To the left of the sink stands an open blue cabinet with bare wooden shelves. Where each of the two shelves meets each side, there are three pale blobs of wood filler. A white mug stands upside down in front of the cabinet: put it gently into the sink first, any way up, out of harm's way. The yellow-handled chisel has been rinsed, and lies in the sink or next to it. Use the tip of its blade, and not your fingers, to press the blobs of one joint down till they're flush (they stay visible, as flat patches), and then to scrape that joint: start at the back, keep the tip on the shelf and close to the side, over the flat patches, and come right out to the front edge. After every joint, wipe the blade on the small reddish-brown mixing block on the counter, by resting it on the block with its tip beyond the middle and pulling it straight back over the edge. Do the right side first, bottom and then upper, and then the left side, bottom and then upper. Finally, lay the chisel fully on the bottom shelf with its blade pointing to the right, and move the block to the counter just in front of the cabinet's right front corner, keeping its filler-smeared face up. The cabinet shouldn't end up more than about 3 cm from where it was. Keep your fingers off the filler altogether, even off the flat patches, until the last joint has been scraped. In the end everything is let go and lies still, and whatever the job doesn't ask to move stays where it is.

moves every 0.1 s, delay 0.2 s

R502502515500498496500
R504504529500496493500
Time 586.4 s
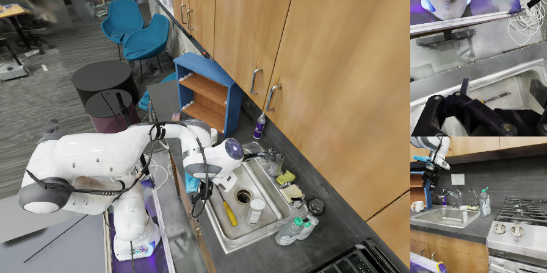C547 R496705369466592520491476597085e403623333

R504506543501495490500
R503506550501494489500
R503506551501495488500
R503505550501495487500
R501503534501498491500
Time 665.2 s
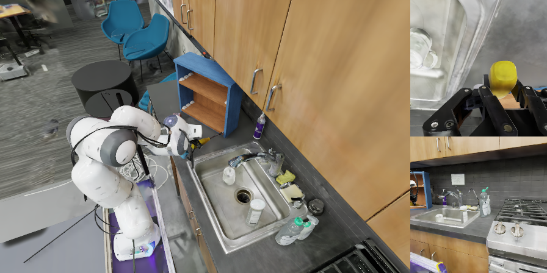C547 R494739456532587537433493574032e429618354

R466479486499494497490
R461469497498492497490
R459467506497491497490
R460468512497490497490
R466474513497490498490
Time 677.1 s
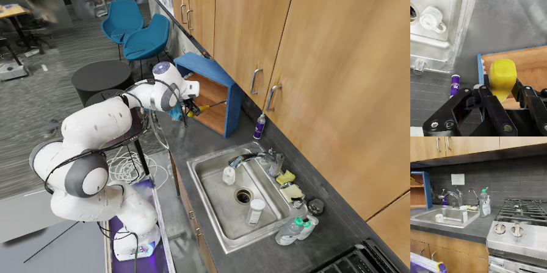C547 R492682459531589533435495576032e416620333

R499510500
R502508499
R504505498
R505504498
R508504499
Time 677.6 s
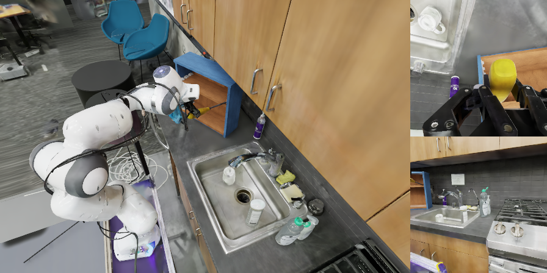C547 R492685459531589533435495576032e416620333

R510505500
R510505501
R508505501
R507505501
R506504501
R506504501
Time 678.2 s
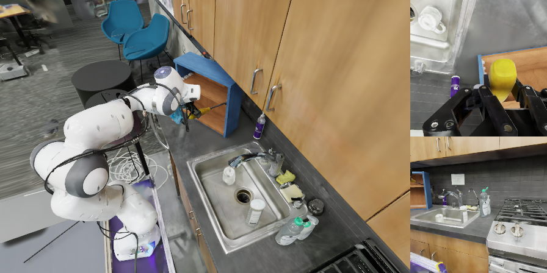C547 R493685459531589533435494576032e416620333

R506504501
R506504501
R504503501
R503502501
R502500501
R502499500
R502498500
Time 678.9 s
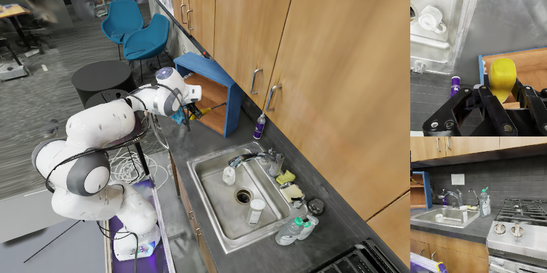C547 R494687459531589533435495576032e417619334

R502498500
R502498500
R497493504
R492488507
R495485513
R497486516
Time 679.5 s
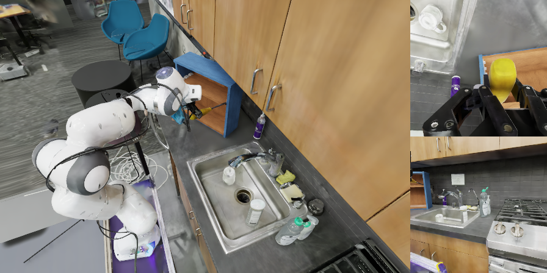C547 R495686460532589533435495576032e417619335

R499488517
R500491516
R499494512
R499498508
R499501505
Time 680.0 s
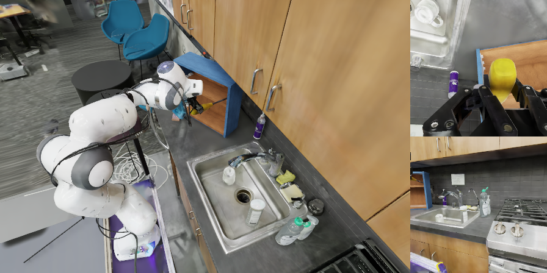C547 R496682465532588534436494577032e418619338

R499503504
R500503504
R500503504
R499501504
R497499504
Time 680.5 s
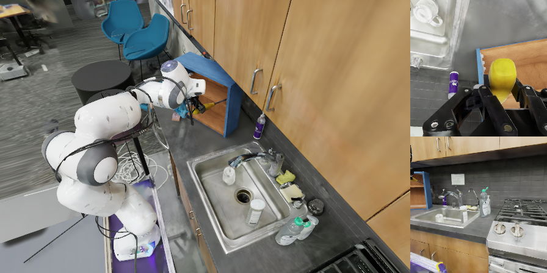C547 R498683466531589533437494577032e420618340

R496498503
R496497502
R496497502
R495498502
R495498502
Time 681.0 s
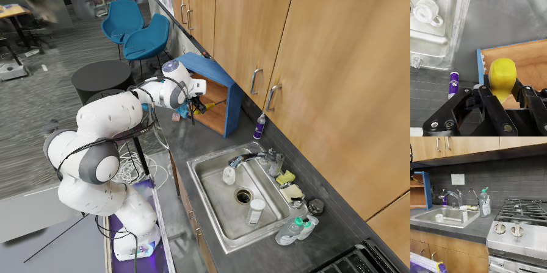C547 R499684466531589533436494577032e421618341

R495499501
R496500500
R497500500
hold
hold
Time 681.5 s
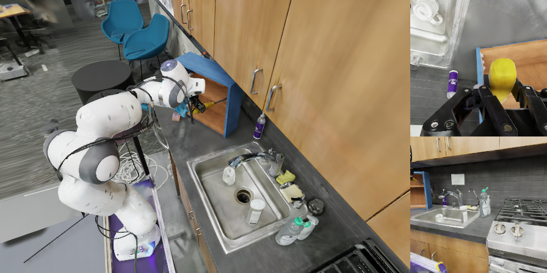C547 R498683467532589533436495576032e421618341

R500500498
R501500498
R501500498
R500500498
hold
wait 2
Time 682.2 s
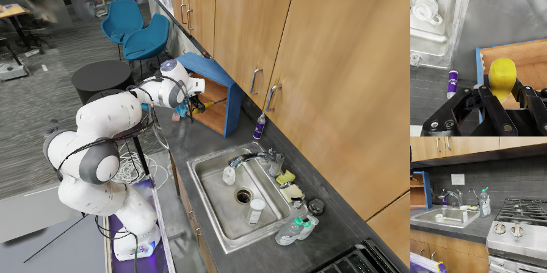C547 R498683467532589533436495577032e421618341

R500503499
R501507499
R501510499
R501513499
R501512500
R505510500
R508509500
R508509500
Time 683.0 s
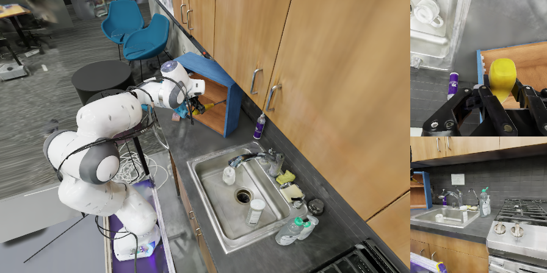C547 R498685466532589532436496577032e421618341

R509509502
R510509505
R509509505
R509508505
R508506504
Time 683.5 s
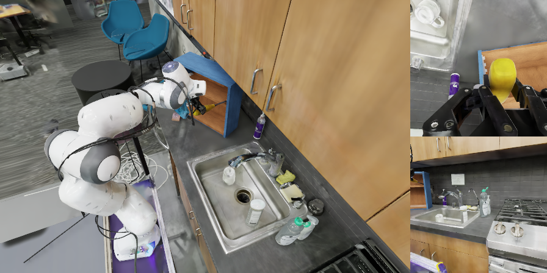C547 R499686466531590531436495577032e422618341

R507505503
R507505503
R507505503
R507504503
R505503501
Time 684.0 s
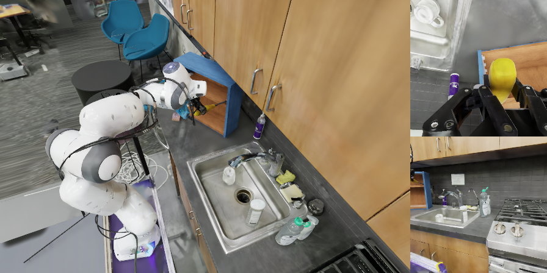C547 R500686467531590532436495577032e422618342

R503502499
R501501498
R500500498
R500500498
R500499498
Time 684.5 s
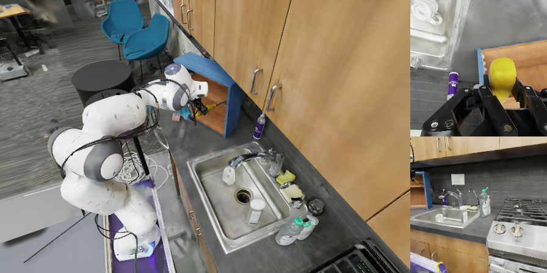C547 R501687468532589533436495576032e423618343

R495493502
R491486505
R495483511
R498482516
R501484518
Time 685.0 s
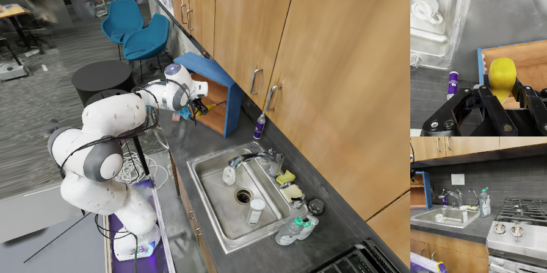C547 R501687468532589533435495576032e423618343

R503488518
R502493517
R503497514
R503500512
R503501510
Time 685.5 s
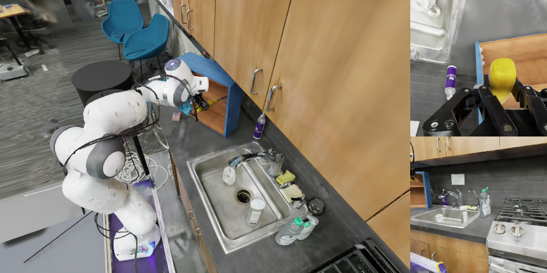C547 R503683472533588534435495576032e425618345

R503502509
R503501509
R501499509
R499497510
R498496509
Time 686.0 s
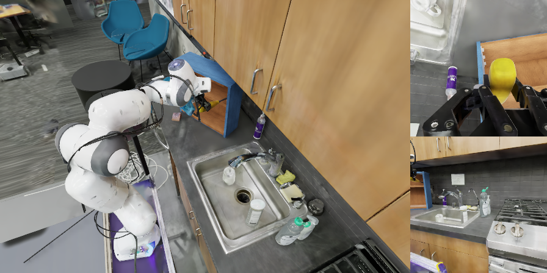C547 R505685472532589533435495576032e426618347

R498496508
R497496508
R497496508
R497497507
R497498505
R497500503
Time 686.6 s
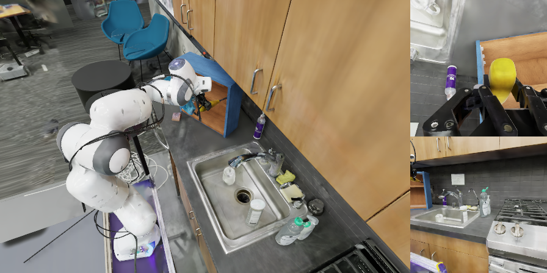C547 R506684474532589533435495576032e427618348

R498500501
hold
hold
hold
hold
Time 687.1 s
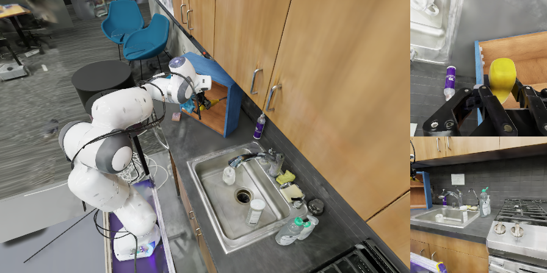C547 R505684475532589532436495577032e428618349

hold
R499504499
R500507499
R500511499
R501514498
R503513498
R506511497
R508509499
R511508500
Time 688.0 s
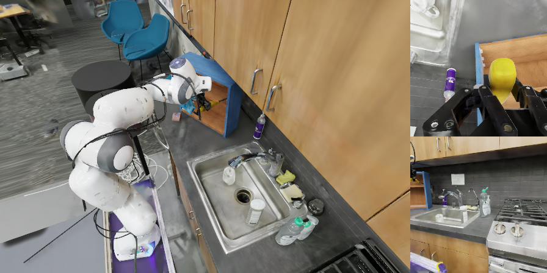C547 R505686475531590531436496577032e429618350

R513507502
R514506504
R512505504
R510503504
R509502503
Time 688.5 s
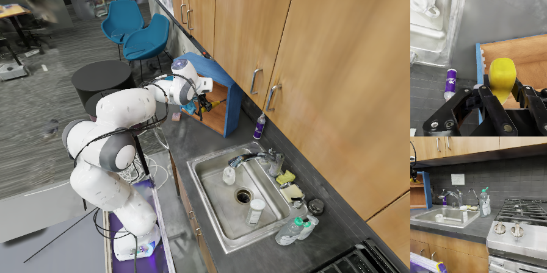C547 R507688475531590531436496577032e430618351

R508501503
R508501502
R508501502
R507501502
R505500500
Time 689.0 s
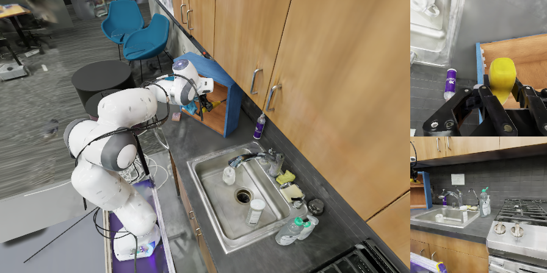C547 R508688476531590531436495577032e431618351

R503500499
R502499498
R502499497
R502499497
R501499498
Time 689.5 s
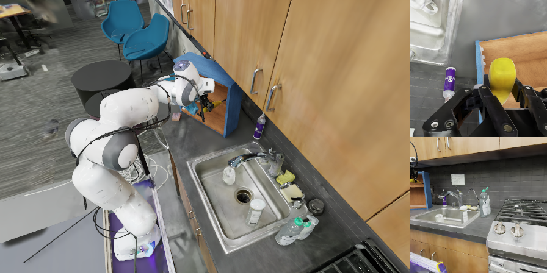C547 R509689477531589532436495577032e431618352

R501499498
R500500498
R500500498
R500500498
R500500498
R500500498
R500500498
R500499498
R499503496
R498507495
R496510493
R495512492
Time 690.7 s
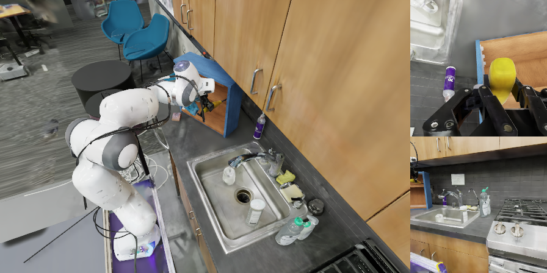C547 R509689476532589533435495576032e431618352

R490511487
R486510482
R482508479
R479507476
R477506476
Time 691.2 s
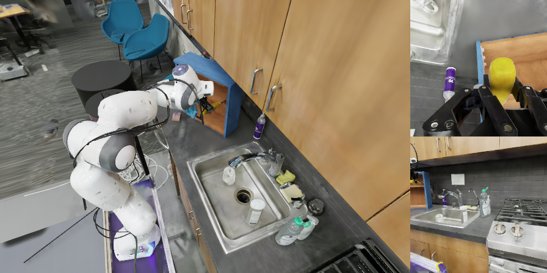C547 R508691474533588534435495576032e429618350

R475506476
R474506476
R474506476
R474506476
R474506476
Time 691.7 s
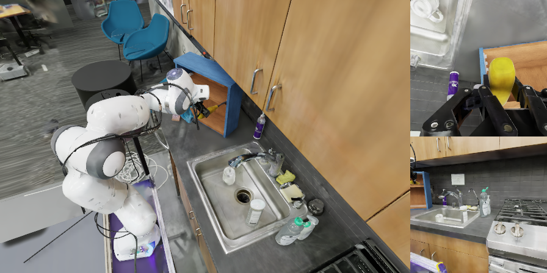C547 R503692468533588533435496576032e424618344

R474506476
R474506476
R474506476
R474506476
R474506476
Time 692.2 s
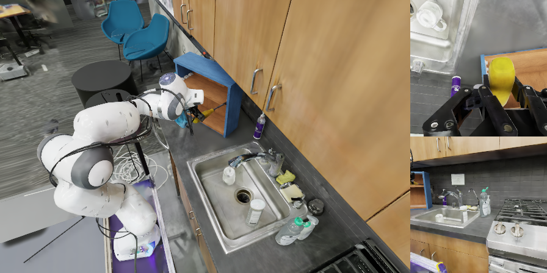C547 R497693461534588533435496576032e417619337

R474506475
R472506474499501503490
R471506473499501503490
R467508474498500503490
R463510476498499503490
